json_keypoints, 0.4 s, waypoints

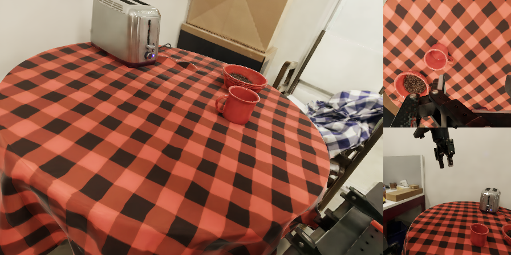R 442 13 383, 12 -13 -98, 22 97 -11, 76. Camera 186 419 349, 57 -60 -55, -59 -77 24
{"arm": {"points": [427.3, 29.2, 501.4, 431.6, -33.8, 388.5, 452.7, 59.7, 378.3]}}

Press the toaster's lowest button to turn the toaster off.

{"arm": {"points": [510.7, 4.4, 417.6, 543.4, -38.4, 305.8, 551.3, 23.7, 301.9]}}
